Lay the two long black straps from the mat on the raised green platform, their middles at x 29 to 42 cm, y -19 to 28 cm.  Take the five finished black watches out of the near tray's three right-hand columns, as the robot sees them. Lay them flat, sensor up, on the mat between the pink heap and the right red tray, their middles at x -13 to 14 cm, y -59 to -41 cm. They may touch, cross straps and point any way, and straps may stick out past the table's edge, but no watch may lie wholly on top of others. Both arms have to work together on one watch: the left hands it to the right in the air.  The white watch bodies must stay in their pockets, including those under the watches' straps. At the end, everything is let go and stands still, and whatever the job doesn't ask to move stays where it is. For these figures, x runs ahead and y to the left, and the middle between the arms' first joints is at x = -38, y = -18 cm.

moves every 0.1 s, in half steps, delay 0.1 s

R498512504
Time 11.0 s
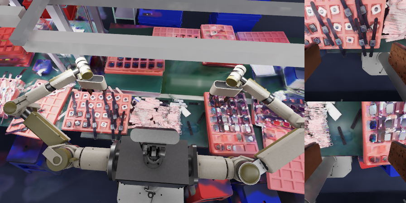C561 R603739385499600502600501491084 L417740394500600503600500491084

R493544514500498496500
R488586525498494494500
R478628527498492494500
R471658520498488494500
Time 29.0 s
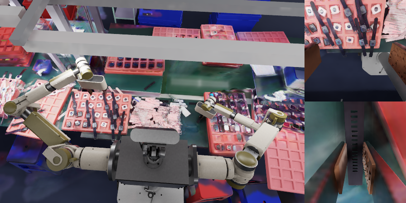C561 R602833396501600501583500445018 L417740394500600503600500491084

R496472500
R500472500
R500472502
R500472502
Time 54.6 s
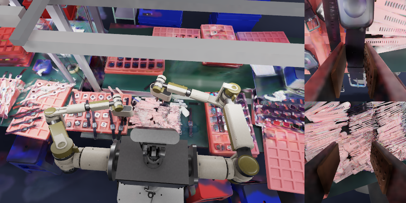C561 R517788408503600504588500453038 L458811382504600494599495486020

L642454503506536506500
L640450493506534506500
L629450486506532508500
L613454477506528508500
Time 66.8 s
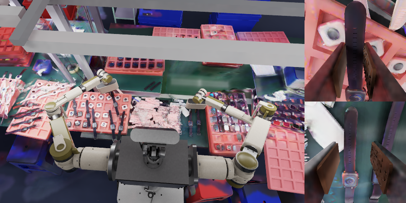C561 R577822404498600501600502502038 L420814435507600502594493535019

R320410437508470502500
R268370386514458499500
R277370366516452501500
R374418408512470501500
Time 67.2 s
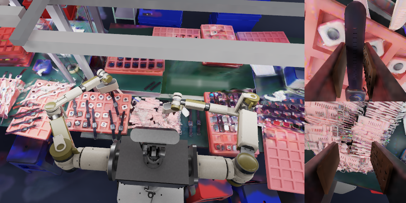C561 R527796382496600508595501532038 L420814435507600502594493535019

R451468461506488502500
R492494493
hold
hold
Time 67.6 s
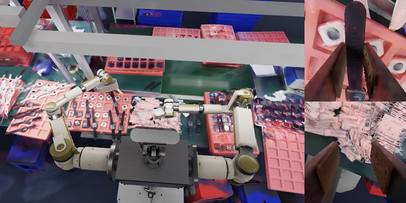C561 R521792377495599511593501536038 L420814435507600502594493535019

hold
L516498501
L558492498498498500500
L612484493496498500500
L661474484496500500500
L695464470496500502500
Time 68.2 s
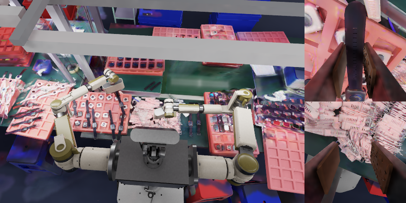C561 R521792377495599511593501536038 L441811433506600500593495538019

L711458453496498504500
L714452437498498504500
L704450423500500504500
L677454417500500506500
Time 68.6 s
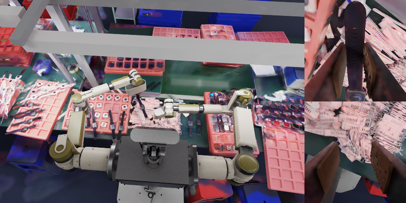C561 R521792377495599511593500536038 L479803423503600497591498540019

L649460419502500506500
L612468433
L568480458502502502500
L525492484
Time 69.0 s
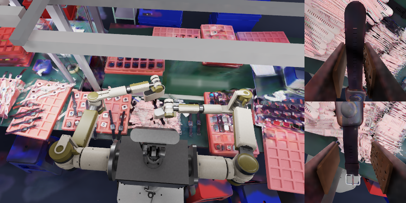C561 R521792377495599511593500536038 L507795407499600499591501541019

L506498496
L500500500
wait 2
L498488504
L497478508
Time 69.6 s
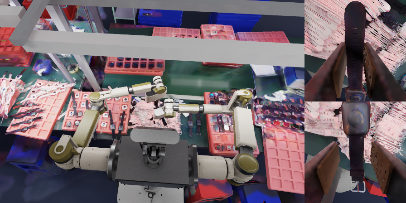C561 R521792377495599511593500536038 L508795407499600499591501541019

L497474508
L498474506500502500500
L498484502
L500494500
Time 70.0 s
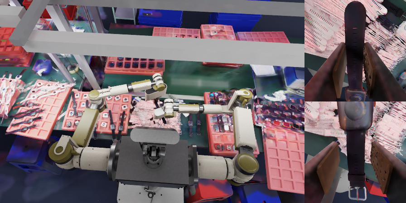C561 R521792377495599511593500536038 L507790408499600499592501540019

hold
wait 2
R500500500500500500495
R500500500500500500495
R500500500500500500490
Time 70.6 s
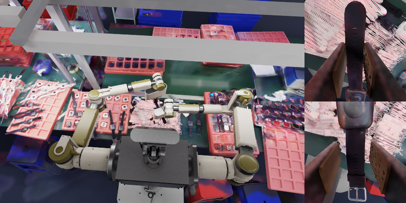C561 R521792377495599511593500536035 L507789408499600499592501540019

R500500500500500500490
R500500500500500500490
R500500500500500500490
R500500500500500500490
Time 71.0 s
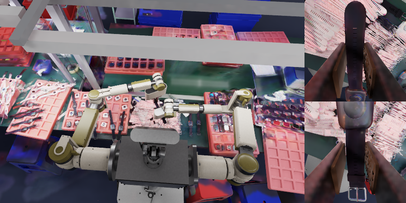C561 R521792377495599511593500536020 L507789408499600499592501540019

R500500500500500500490
R500500500500500500495
R500500500500500500495
R500500500500500500495
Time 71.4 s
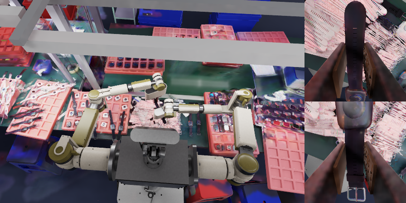C561 R521792377495599511593500536020 L507789408499600499592501540019

R500500500500500500505
hold
hold
L500500502500500500516
L500502500500500500516
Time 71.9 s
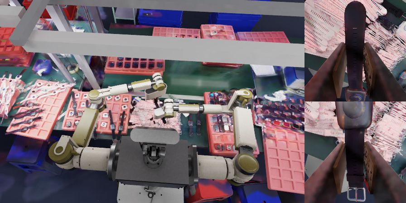C561 R521792377495599511593500536020 L507789408499600499592501540028

L500500500500500500505
hold
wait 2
L500490500
L500478500
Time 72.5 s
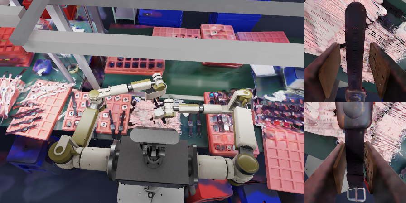C561 R521792377495599511593500536020 L507789408499600499592501540034

L500472500
L500472500
L500484502
L500494502
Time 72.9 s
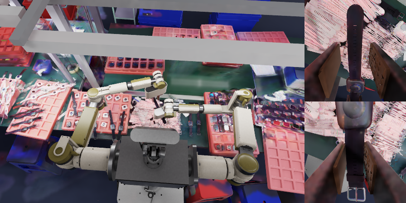C561 R521792377495599511593500536020 L507784408499600500592501540034

hold
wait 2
R512508499498504500500
R546534499496514500500
R592566492492526502500
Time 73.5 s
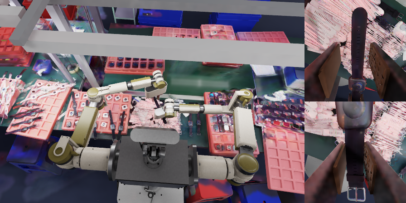C561 R525795377496599510595501532020 L507784408499600499592501540034

R627590476490534503500
R650602459488538499500
R655600440486540497500
R646586431488536495500
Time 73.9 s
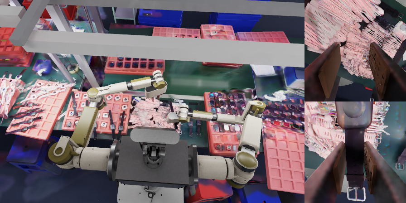C561 R553814370497600503600503505020 L507784408499600499592501540034

R618564435492526493500
R573540455494516494500
R531516482498508498500
R506502496
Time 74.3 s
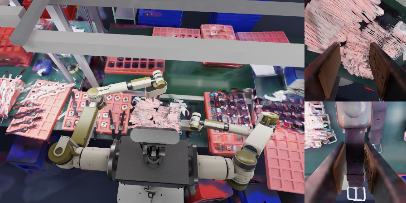C561 R570823361501600500600499491020 L507784408499600499592501540034

R500500498
hold
hold
L490506503
L467518510500502500500
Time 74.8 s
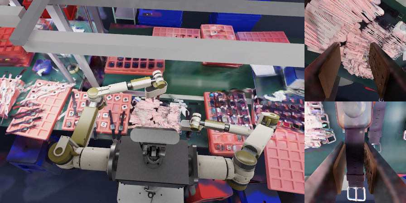C561 R570823360501600500600499491020 L507784408499600499592501540034

L433532518500504498500
L399548520500506498500
L371560518500506498500
L352566507498508498500
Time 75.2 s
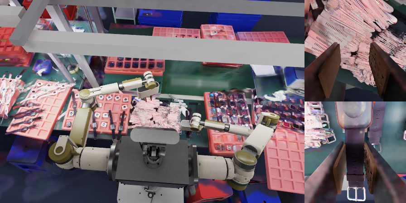C561 R570823360501600500600499491020 L491791412500600499593500536034

L337570494498508500500
L328572477500508500500
L329566461500508500500
L336558446500508500500
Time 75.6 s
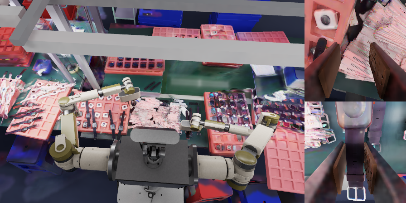C561 R570823360501600500600499491020 L453807408501600499596499528034

L350548437500510502500
L370536434500508502500
L396524440500506502500
L423516453500504502500
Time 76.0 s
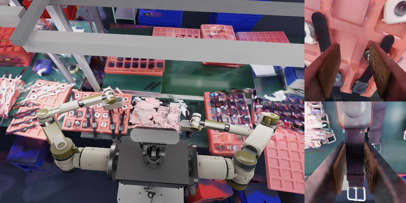C561 R570823360501600500600499491020 L429815396501600500598500522034

L456508471
L481504489
L496502498
L500500500
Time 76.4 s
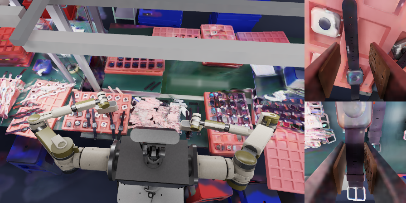C561 R570823360501600500600499491020 L421816391500600500598500521034

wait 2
R500512500 L498508498
R502524498 L498518498500496500500
R502528496498498500500 L498522496
R500526496 L496520496498496500500
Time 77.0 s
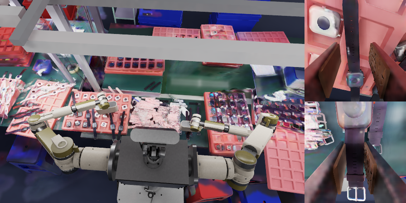C561 R571827360501600499600499491020 L421819391500600500598500522034

R500526498 L496520496
R500528498 L498522498500496500500
R500528498 L500522498
R500526498 L500522498
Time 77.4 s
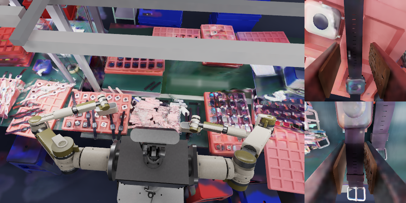C561 R571832360501600499600499492020 L420824390500600499597500525034

R500518498 L500516500
R500512498 L500510500
R500506500500500500514 L500504500500500500495
R500500500500500500508 L500500500500500500495
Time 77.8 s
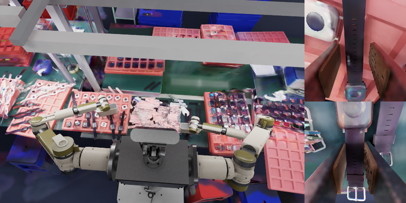C561 R571835360501600499600499491028 L420826390500600499597501525032

L500500500500500500490
L502500500500500500490
L502500500500500500490
L502500500500502500490
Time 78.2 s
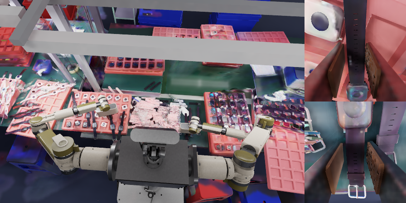C561 R571835360501600499600499491028 L419826390499600499597502526022

L506500504502502498490
L502498500500500498490
L500498498500500500495
L500500500500500500495
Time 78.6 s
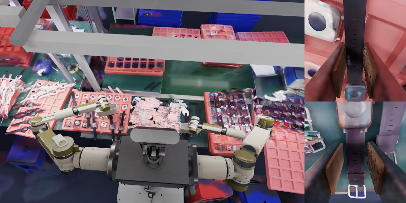C561 R571835360501600499600499491028 L420826390500600499597500525019

R500488500 L502492500500500500495
R500478500 L500484500500500500505
R500472502 L500480502
R500472502 L498482502
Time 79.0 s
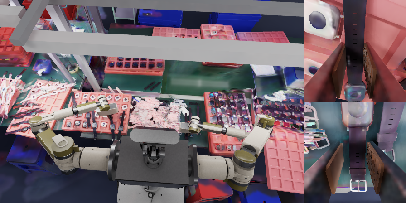C561 R570832360500600499600500492028 L420823390500600499597500525019

R500472504 L500482500
R500474506 L500480500
R500472508 L500480500
R500472508 L500482502
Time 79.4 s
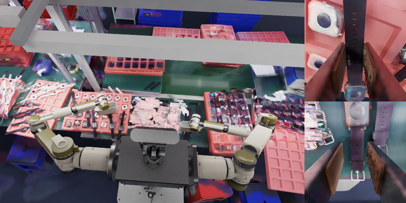C561 R570826360500600499600500492028 L420819390500600499597500525019

R503472510500500500510 L500482502
R503474510500500500510 L500480500
R500484508 L500488500
R500494504
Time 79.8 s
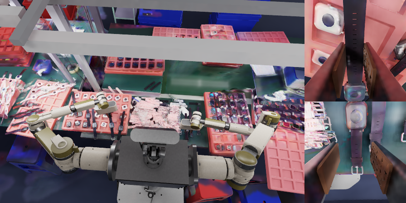C561 R570821362500600499600500492038 L420816390500600499597500525019

hold
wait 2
R488496507500498500500
R460484527500490502500
R421464549502482504500
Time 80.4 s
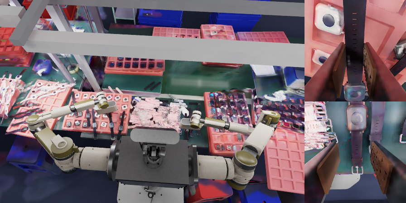C561 R567819364500600499600500495038 L420816390500600499597500525019

R388442563502474504500
R366424562502468502500
R355410553504466502500
R358408537504464500500
